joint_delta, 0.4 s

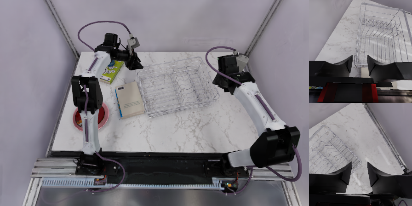R joints 11 80 72 -43 31 32, 356 -302 215, 64 -38 -67, -52 -85 -2, 49. L joints -6 131 118 -38 57 41, 526 117 168, 25 -87 -42, -95 -32 8, 49. Camera -172 16 928, 51 2 -86, 1 -100 -2

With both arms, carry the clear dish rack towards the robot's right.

R502497511479499488501 L507460500522565501501
